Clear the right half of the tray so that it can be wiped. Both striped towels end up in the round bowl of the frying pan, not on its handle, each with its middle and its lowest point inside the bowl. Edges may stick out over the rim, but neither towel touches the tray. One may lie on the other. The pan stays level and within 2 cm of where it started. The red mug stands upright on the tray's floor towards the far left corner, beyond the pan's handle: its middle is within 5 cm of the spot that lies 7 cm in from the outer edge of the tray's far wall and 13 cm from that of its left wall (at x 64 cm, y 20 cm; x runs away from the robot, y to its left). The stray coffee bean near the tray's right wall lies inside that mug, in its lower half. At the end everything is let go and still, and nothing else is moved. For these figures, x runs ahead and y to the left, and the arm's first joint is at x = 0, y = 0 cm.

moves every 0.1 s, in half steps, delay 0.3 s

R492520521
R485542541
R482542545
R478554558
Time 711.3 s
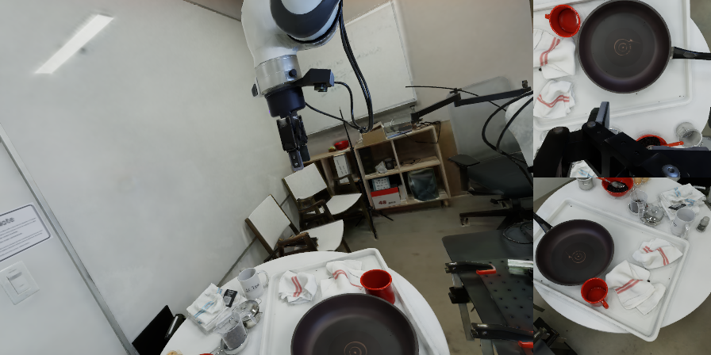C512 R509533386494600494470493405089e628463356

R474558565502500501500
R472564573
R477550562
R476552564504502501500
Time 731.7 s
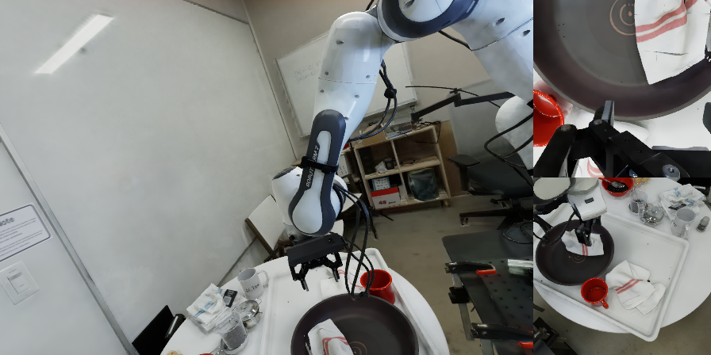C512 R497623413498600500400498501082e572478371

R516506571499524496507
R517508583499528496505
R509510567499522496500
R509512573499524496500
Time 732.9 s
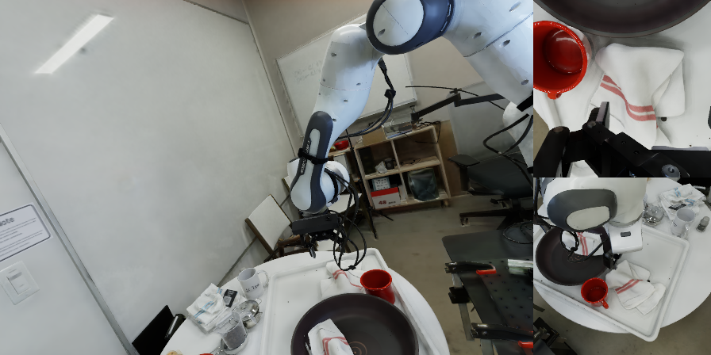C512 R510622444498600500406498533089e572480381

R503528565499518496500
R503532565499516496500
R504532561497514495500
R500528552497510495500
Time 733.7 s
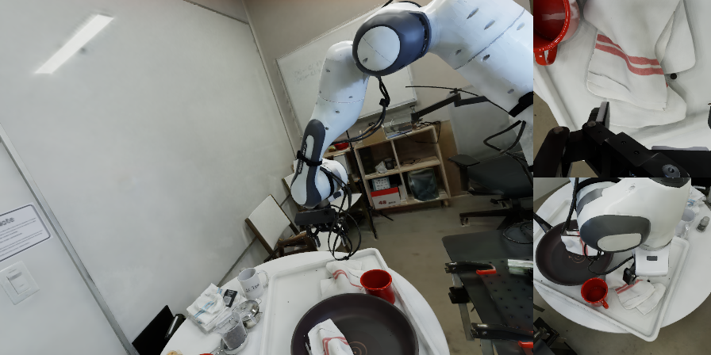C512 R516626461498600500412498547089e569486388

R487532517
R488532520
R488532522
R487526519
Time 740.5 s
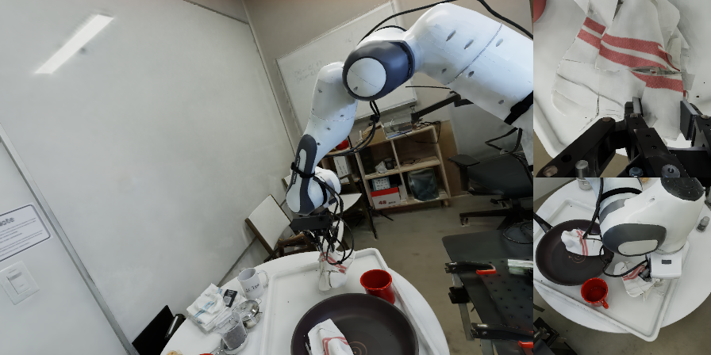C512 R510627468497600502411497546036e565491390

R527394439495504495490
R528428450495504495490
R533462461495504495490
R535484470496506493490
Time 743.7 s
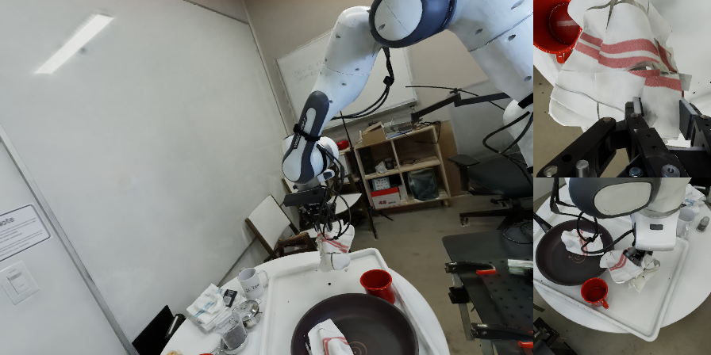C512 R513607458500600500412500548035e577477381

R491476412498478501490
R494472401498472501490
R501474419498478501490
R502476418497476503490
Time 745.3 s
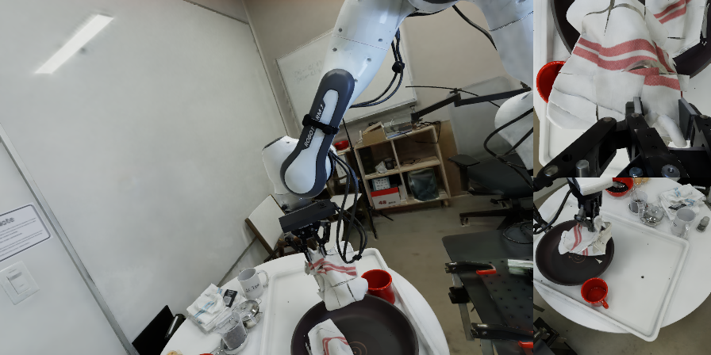C512 R499603412502600500400502493034e585470369

R494530414499470504490
R497544420499472504490
R500538448501480504490
R501556465499488502490
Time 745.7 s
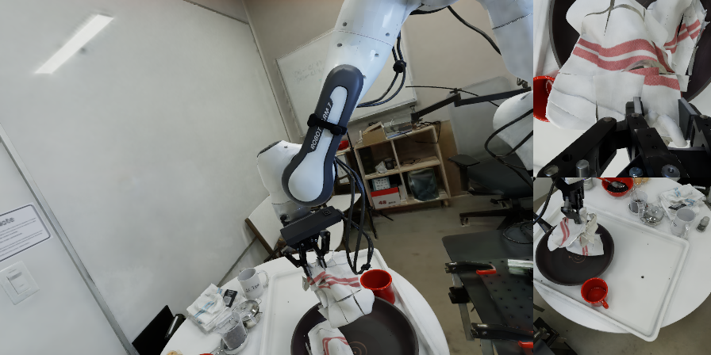C512 R496605398502600499403502477034e585470366

R502572478499492502490
R501588480
R503574482
R501578488
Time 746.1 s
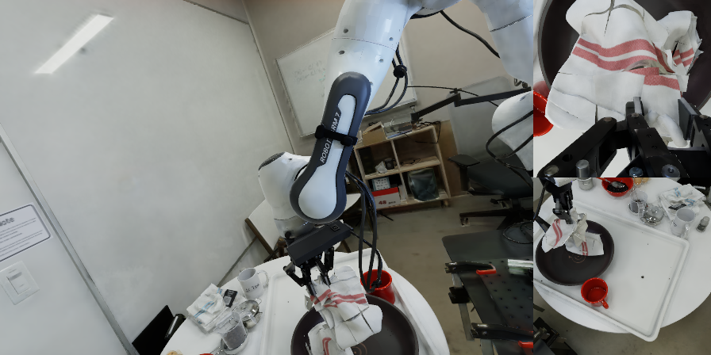C512 R495611390502600500405501469034e581472365

R502574494
R501570498
R500564500
R498548501
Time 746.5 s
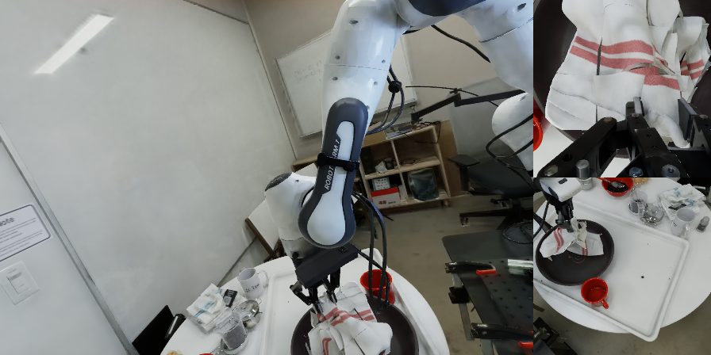C512 R495623388502600500405502468034e573476364

R495538503
R493530504
R495528503
R500530500
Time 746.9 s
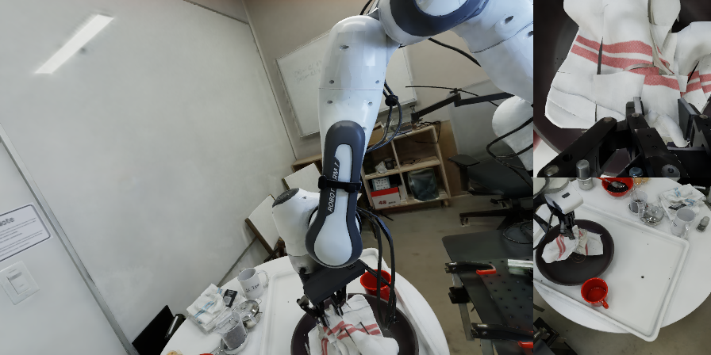C512 R496631388502600501405502468034e568480365

R501534496
R503536495
R504538493
R504536493
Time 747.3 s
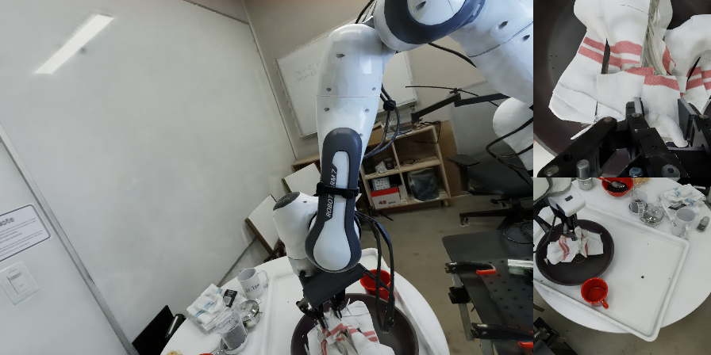C512 R494633389501600501405501468034e566482365

R505532491498500501533
R506528491498500501533
R507526489496498499533
R504520493498498501524
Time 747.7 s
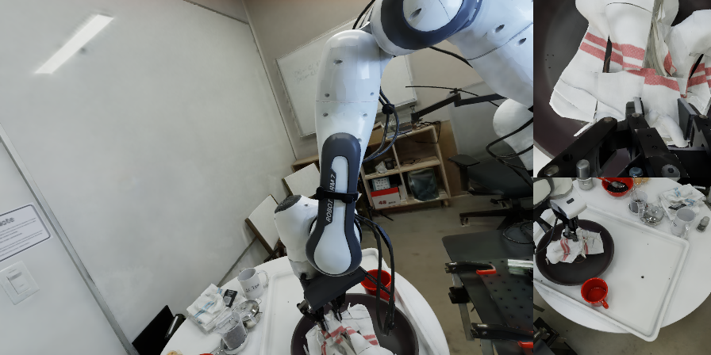C512 R494635389500600501405501468034e565483365

R503514497498500501515
R502510499498500501505
R502504501
R499496504
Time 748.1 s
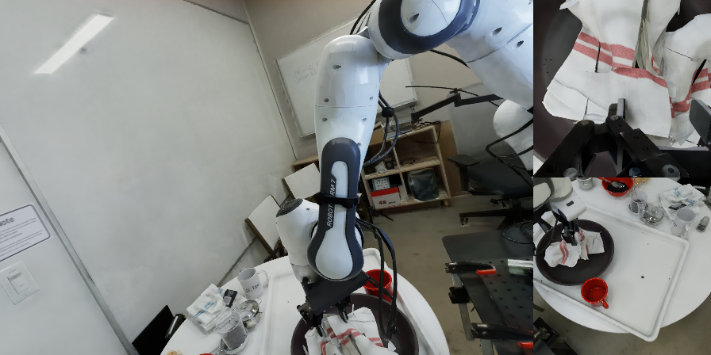C512 R495638388501600500405501468066e563484365

R497492503
R498492501
R498492499
R501492498
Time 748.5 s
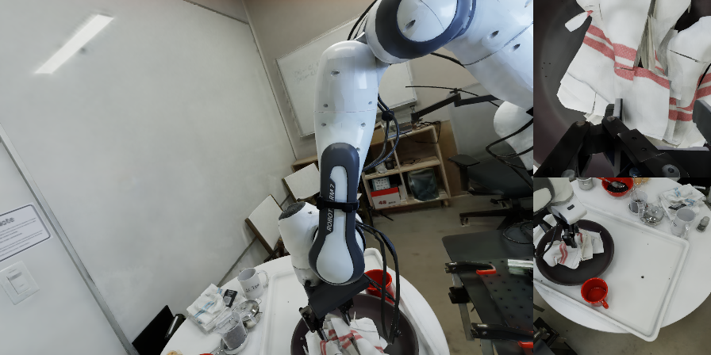C512 R495639388501600499405500468066e562485366

R501494498
R502494499
R502494499
R504496499
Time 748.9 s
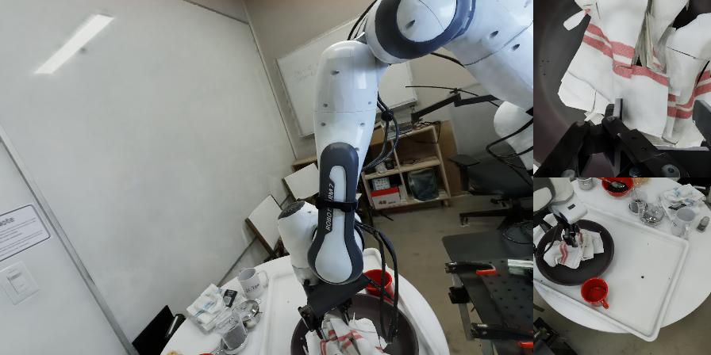C512 R495639388500600499405500468066e563485366

R505496497
R507498498
R507500498
R507500498
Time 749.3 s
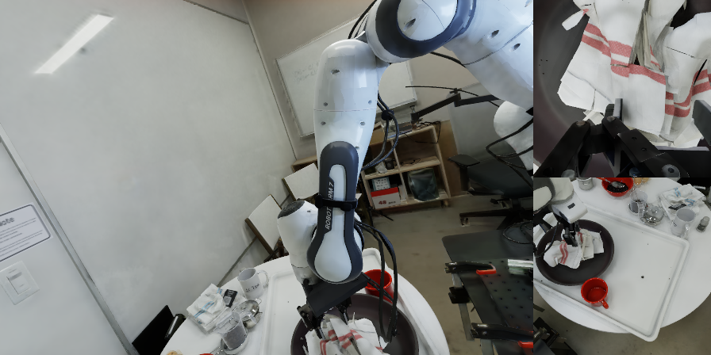C512 R494638388500600499405500468066e563485366

R507500498
R504500499
hold
hold
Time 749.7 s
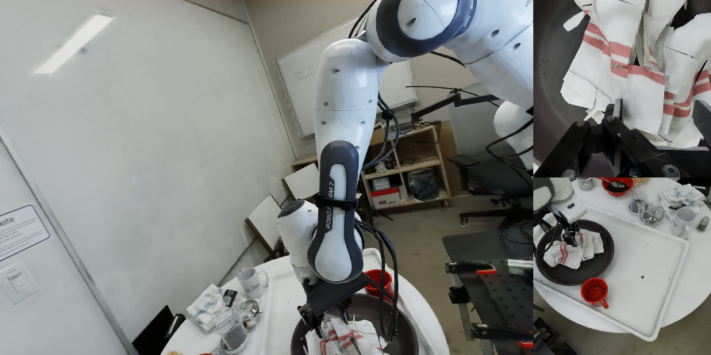C512 R495638388500600499405500468066e563484366

hold
hold
hold
hold
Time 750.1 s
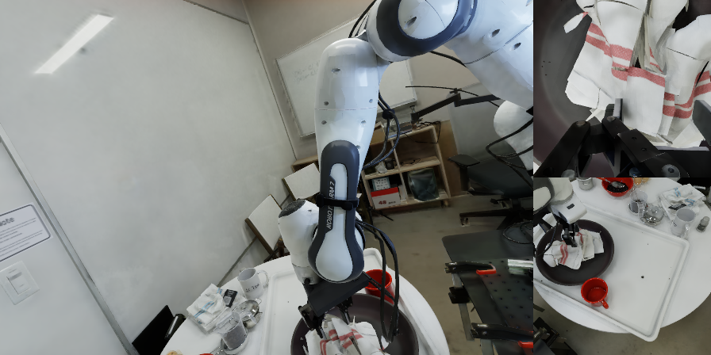C512 R495638388500600499405500468066e563484366

hold
hold
hold
hold
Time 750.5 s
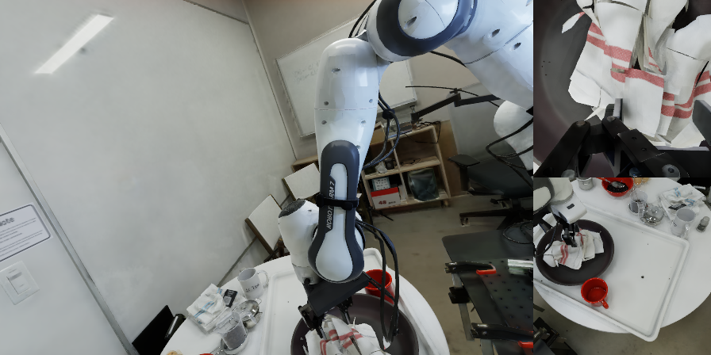C512 R495638388500600499405500468066e563484366

hold
hold
hold
hold
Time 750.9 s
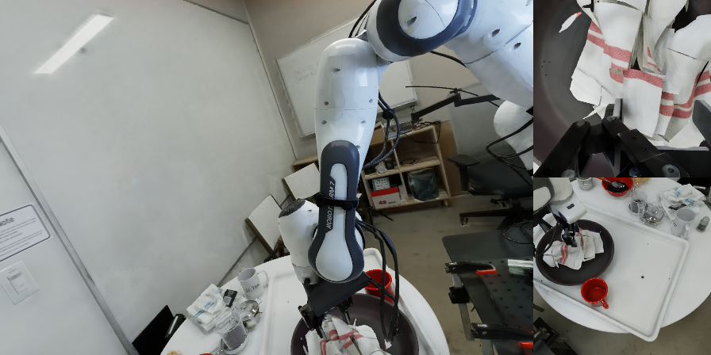C512 R495638388500600499405500468066e563484366

hold
hold
hold
hold
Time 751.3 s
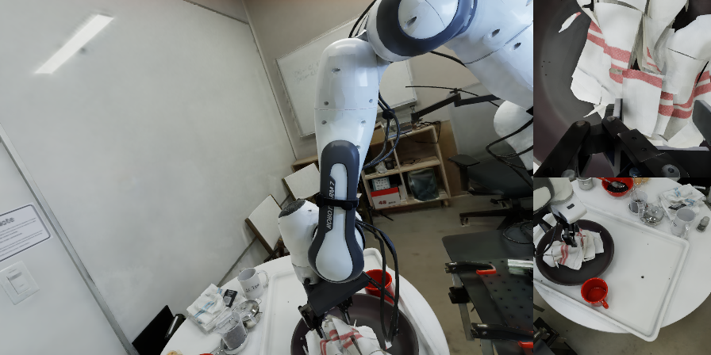C512 R495638388500600499405500468066e563484366

hold
hold
hold
hold
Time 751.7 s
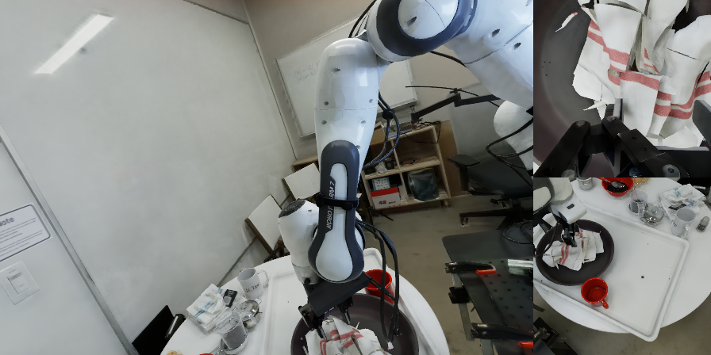C512 R495638388500600499405500468066e563484366

hold
hold
hold
hold
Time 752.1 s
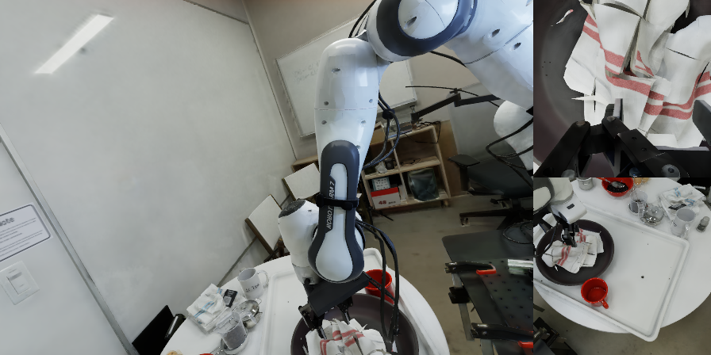C512 R495638388500600499405500468066e563484366

hold
hold
hold
hold
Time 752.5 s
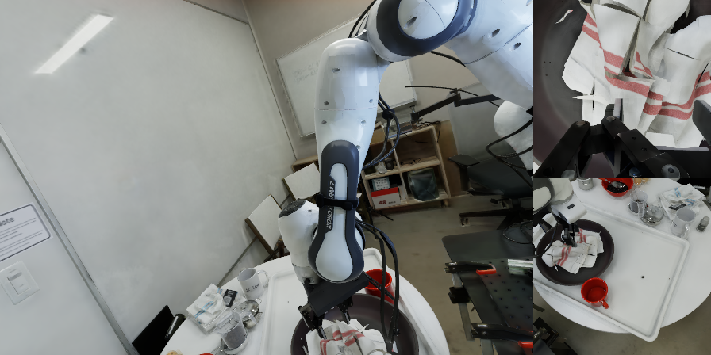C512 R495638388500600499405500468066e563484366

hold
R498468499
R498436499
R502408530502498501500
R507390558
R515414583502490501500
R522446595502486499500
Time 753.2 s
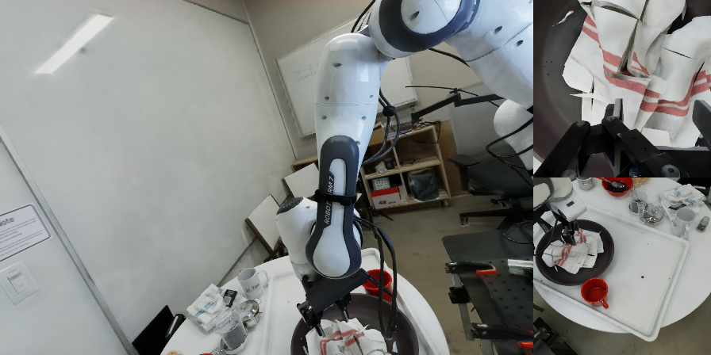C512 R494633388500600498405500468066e567481366

R524476602502482499500
R521498576502484499500
R513508576502482499493
R508510579502478499493
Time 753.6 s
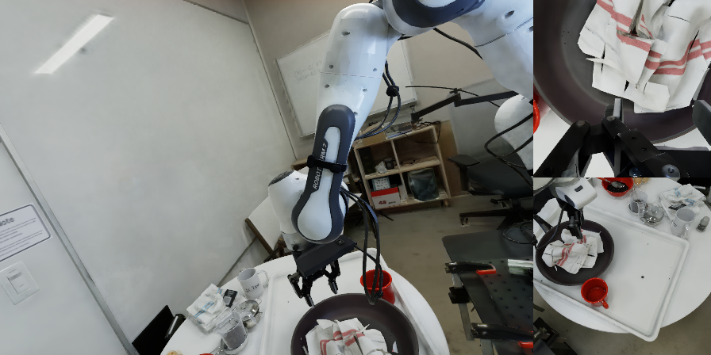C512 R496621401499600498406499465066e574476369

R505512590502476499495
R500514575502480499500
R499518579502480499493
R499520581502476499493
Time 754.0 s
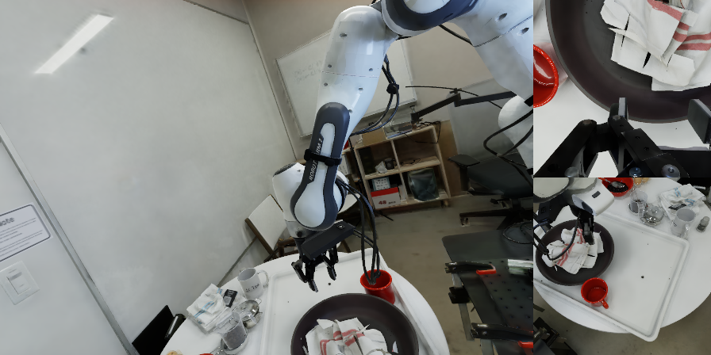C512 R499620412499600498410499457059e575476373

R498522591502474499495
R497520574502480499500
R498522578502480499492
R497524580501476498492
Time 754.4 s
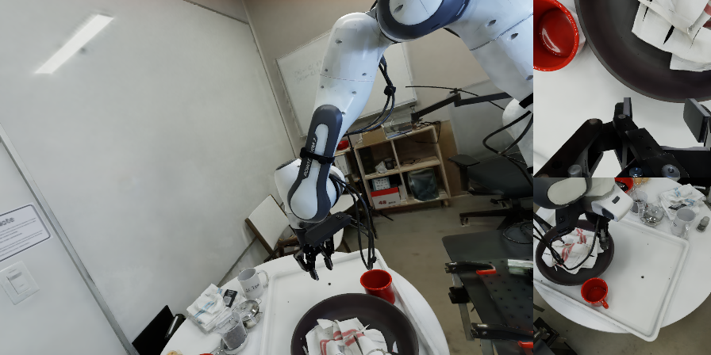C512 R500620424499600499415499448052e574478377

R496526590501474498494
R494524575501480498500
R496532578502480499493
R495540579502480499493
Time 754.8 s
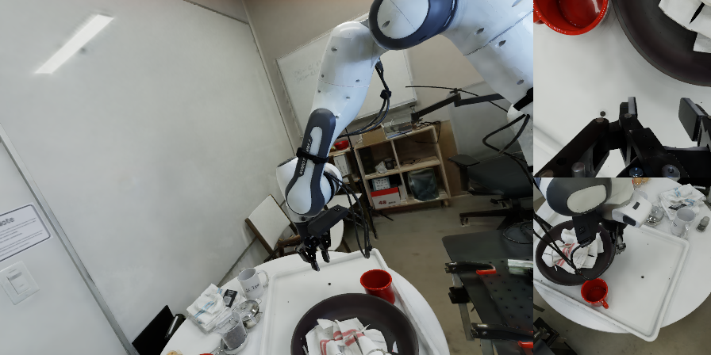C512 R502621435500600499420499440044e573480382

R495548586501478498495
R495544571501484498500
R492560566501486498495
R490576559501488498495
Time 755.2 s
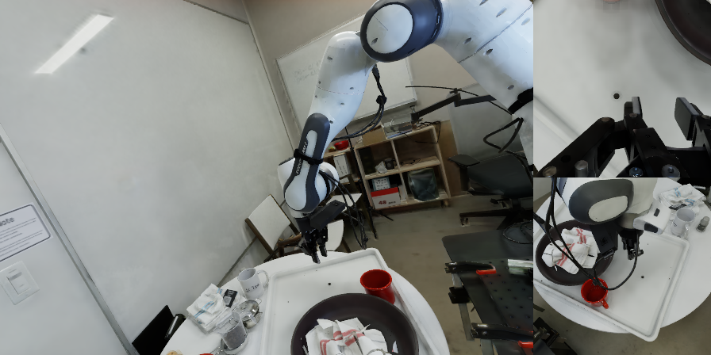C512 R503623446500600499426499433037e571484387

R490590559501488498495
R489578547502490501500
R486586536502494501500
R483588524503496503500
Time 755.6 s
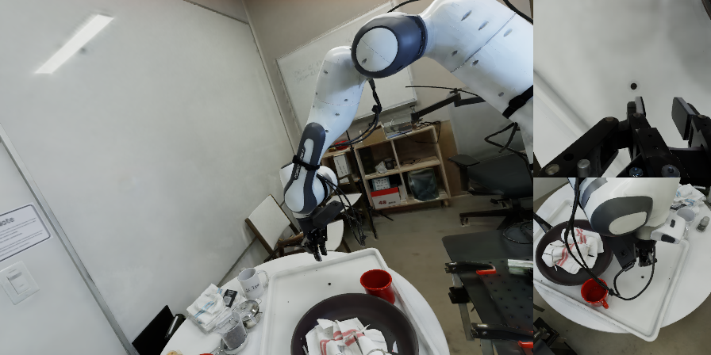C512 R504630455501600499430500429032e568489393

R478588519503496505500
R479584517505496505500
R481570518505498505500
R483560518505498505500
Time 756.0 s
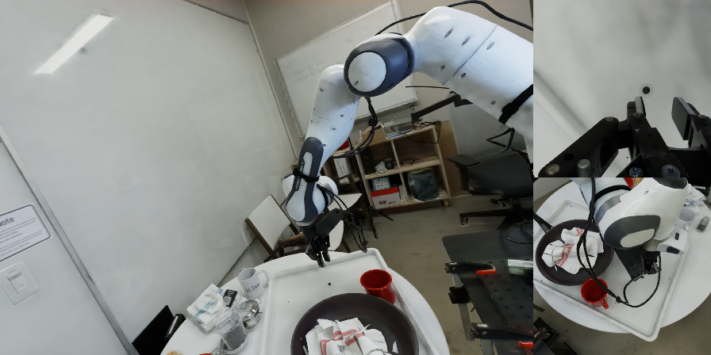C512 R505639457503600497431500427032e565496397

R483552516505498505500
R484546514505498505500
R486544515505498505500
R486542513505498505500
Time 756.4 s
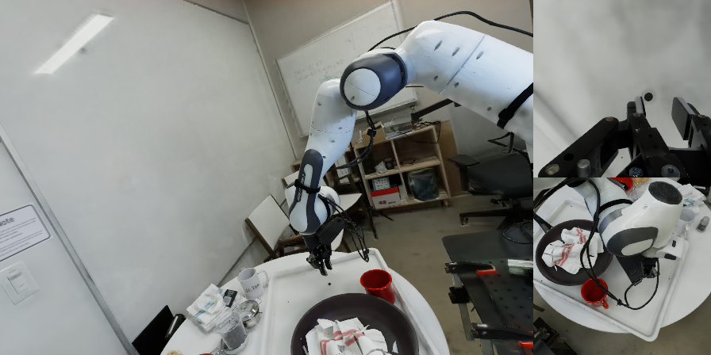C512 R504647458503600497431500427032e562501400

R486542513505498505500
R486542513505500505500
R487540511505500505500
R487534511505498505500
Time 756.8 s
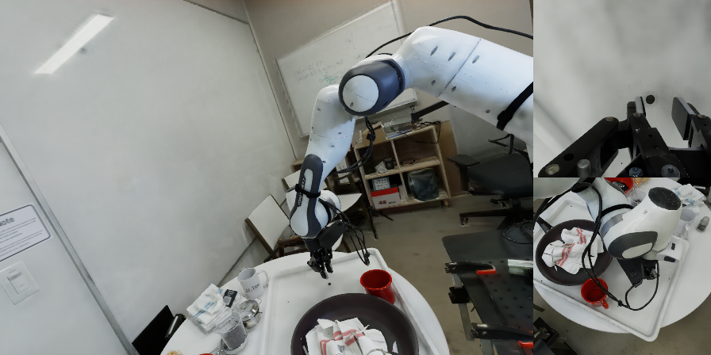C512 R504650458503600497432500427032e561503401

R489528511505498505500
R489524511505498505500
R489522511505498505500
R489522511505498505500
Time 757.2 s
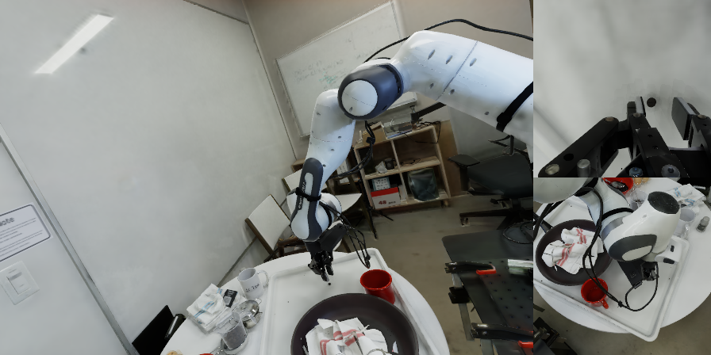C512 R504652458503600497432500427032e561505401

R492520508
R494516507
R495508503
hold
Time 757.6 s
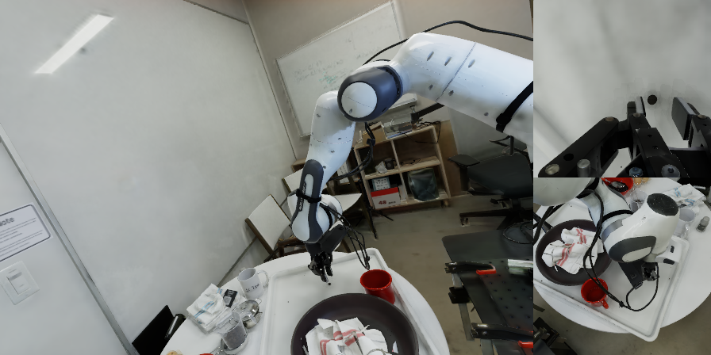C512 R503654459501600499432500427032e560506402

R498496499
R500494500
R502496499
R502496499
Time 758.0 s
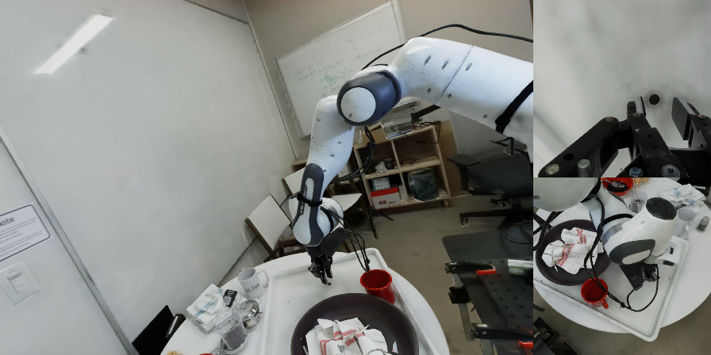C512 R502655460500600500432500427032e560508402

R503496497
R503496497
R503496497
R503496497
R503496497
R503496497
R503496497
R503496497
R503496497
R505498497
R505498497
R505500497
R502500499
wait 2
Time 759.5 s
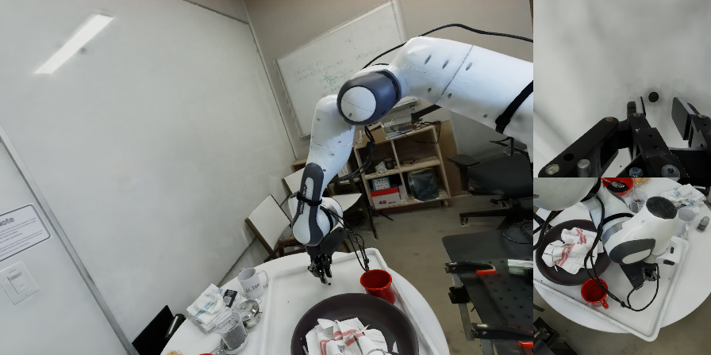C512 R502655460500600500432500427032e560507402

hold
R502506499
R504512499
R504518499
R502520501
R499522504
R497522505
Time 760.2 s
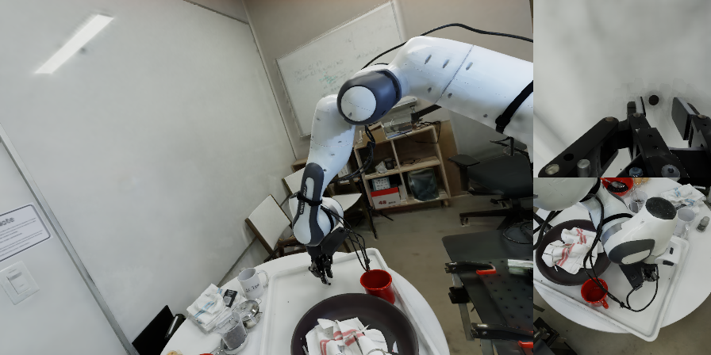C512 R503655459501600499432500427032e560507402

R494522507
R494522507
R494522507
R492522508
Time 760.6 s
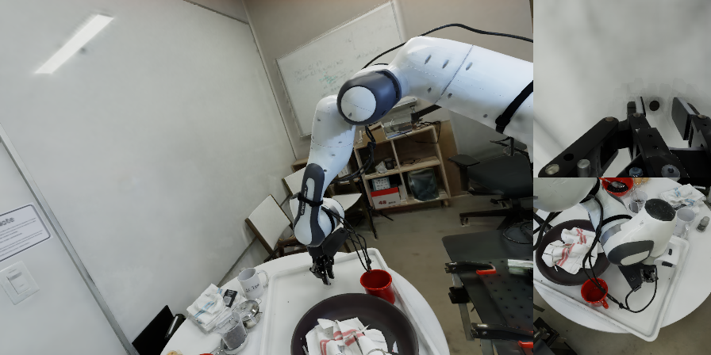C512 R504656459501600499432500427032e560507402

R492522508
R491522510
R489522509
R489522509
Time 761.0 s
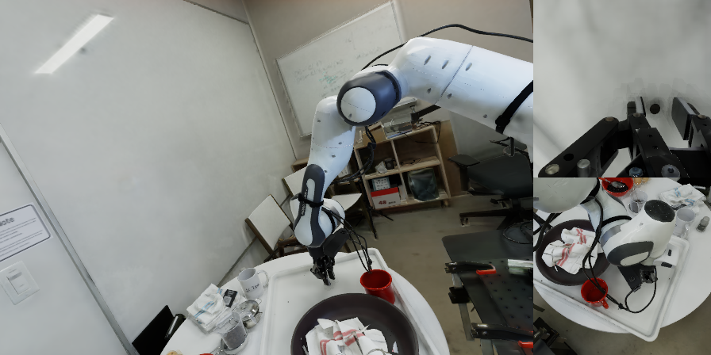C512 R504657458502600499432500427032e560508402

R489522511
R489522511
R487522511
R487522511
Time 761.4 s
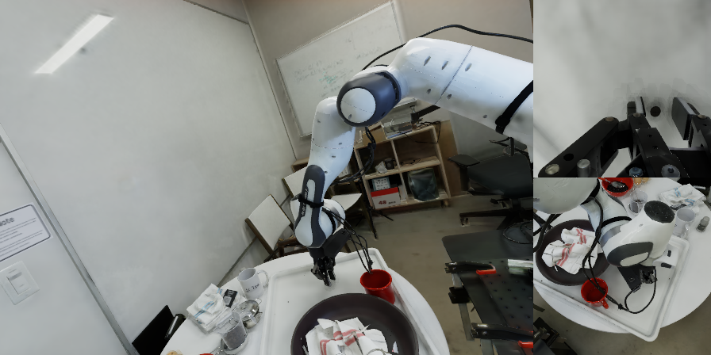C512 R505657458502600498432500427032e559508403

R486522513
R486522513
R486522513
R486524513
R486522513
R489516511
R489510509
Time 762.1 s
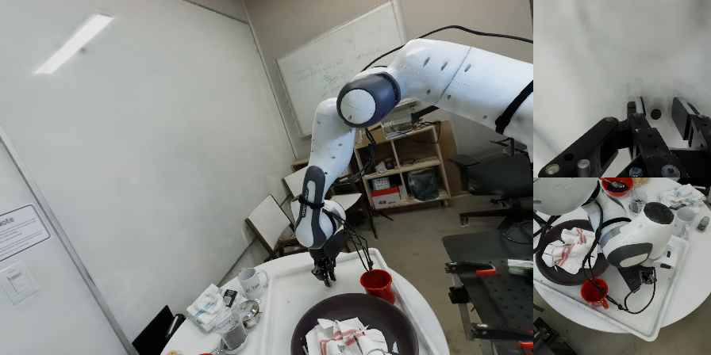C512 R504658458501600499432500427032e559509403

R492506508
R492506506
R495506505
R497506503
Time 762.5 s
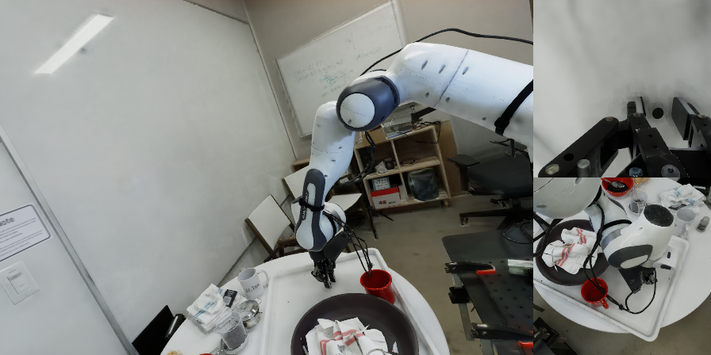C512 R504660459501600499432500427032e559510403

R498506501
R498506501
R500506500
R500506500
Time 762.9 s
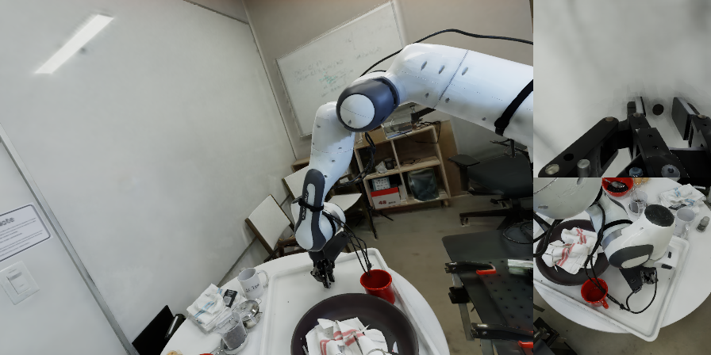C512 R503660460500600499432500427032e559511404

R500506500500500500487
R500506500500500500487
R501506498500500500491
R502506494
R502506494
R502506494
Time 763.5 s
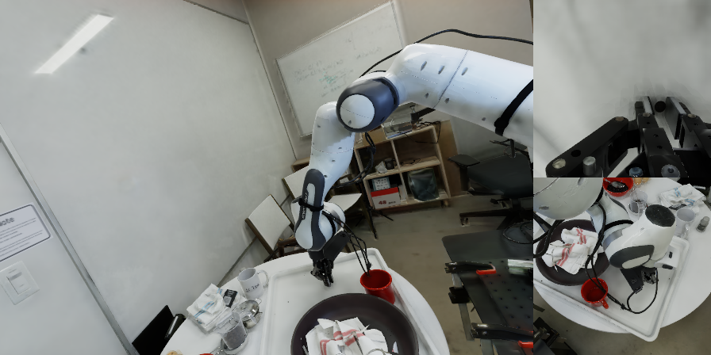C512 R503660460500600500432500427019e559511404

R502506494
R502506494
R502506494
R502506494
R502506494501500498480
R502506494501500498480
R502506494501500498484
R502506494501500498491
R502506494501500498491
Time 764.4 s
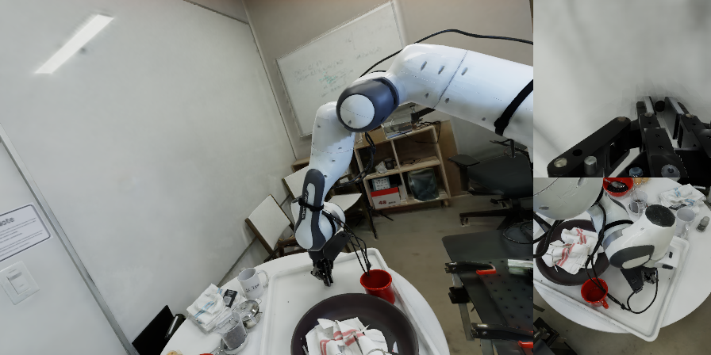C512 R503660460500600500432500427009e559511404

R502506494501500498491
R502506494
R502506494
R502506494
R502506494
R502484494
R502462494
R505420491
R508378488501498498491
R526350474499482498491
R549340457497466495491
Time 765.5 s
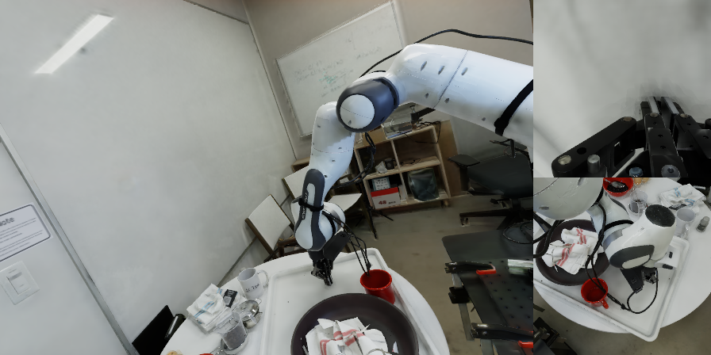C512 R502659460500600500432500427009e560509403

R555376457498470493491
R571400445498464493491
R577418436498456491491
R584432427498450491491
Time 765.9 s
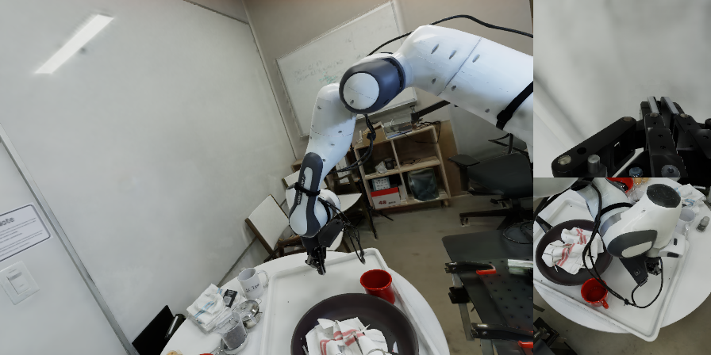C512 R501642459497600501441499420009e564499400

R584436425498446493491
R586444426499444496491
R585448430501444498491
R585456432502444501491
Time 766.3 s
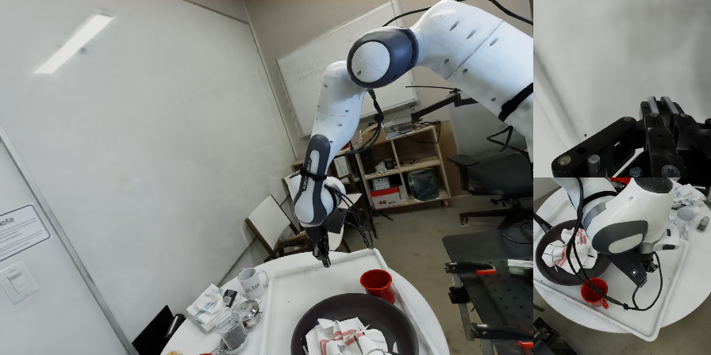C512 R509636452500600500460500408009e570490396

R585460432502444501491
R586462428502444499491
R586464426502444499491
R584466427502450499491
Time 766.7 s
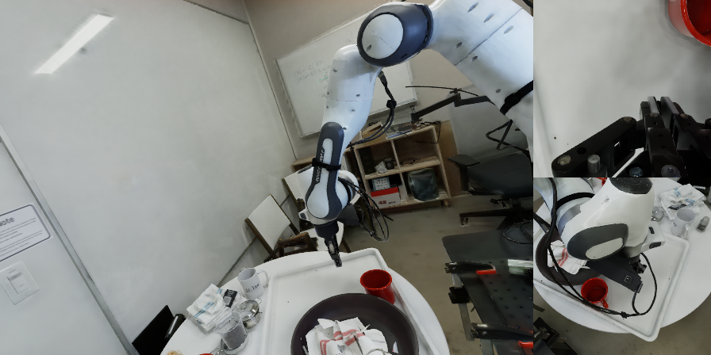C512 R518633443500600499488499401009e576483393

R578470434502456501491
R571472443504464501491
R562474455504472501491
R551482466504480499491
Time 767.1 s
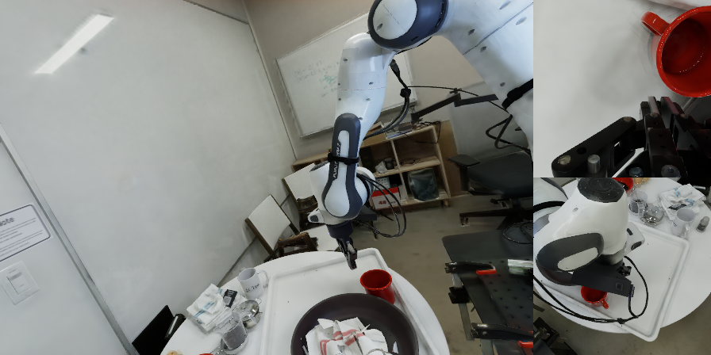C512 R527633433501600498514498401009e581479391

R542488474504486499491
R534494482504490499491
R529496485502492501491
R526496488502494501491
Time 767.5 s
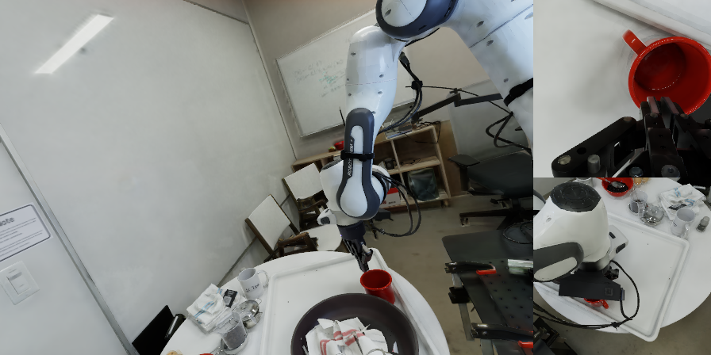C512 R533633428501600499525499403009e584476389

R523498490
R523502490502496501491
R521502491
R519498493
